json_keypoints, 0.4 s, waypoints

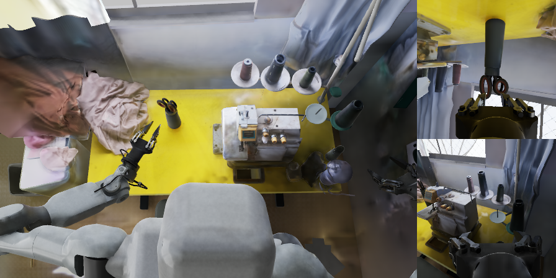R 290 -575 370, 71 39 -58, 48 -88 -1, 89. L 475 190 205, 89 -44 -11, 43 90 -7, 34. Camera 25 -30 1363, 32 1 -95, 2 -100 0
{"right": {"points": [204.2, -622.5, 439.1, 263.9, -527.2, 370.1, 315.9, -623.5, 368.9]}, "left": {"points": [367.6, 242.4, 218.3, 486.4, 214.1, 203.6, 463.2, 165.9, 207.1]}}

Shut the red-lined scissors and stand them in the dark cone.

{"done": true}
